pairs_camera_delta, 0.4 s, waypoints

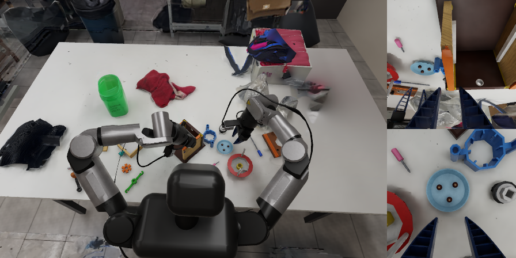R 216 52 1128, -26 55 79, -7 -83 55, 40. L -6 47 1049, 39 16 91, -70 -59 40, 26. Camera 1051, 0 -55 -83

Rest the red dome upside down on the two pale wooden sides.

R: position x=+25 y=+23 z=-15 rotation rx=-0.1 ry=-15.1 rz=-22.4 grip=+1 | L: position x=+0 y=+0 z=+0 rotation rx=+0.1 ry=+0.0 rz=+0.0 grip=+1
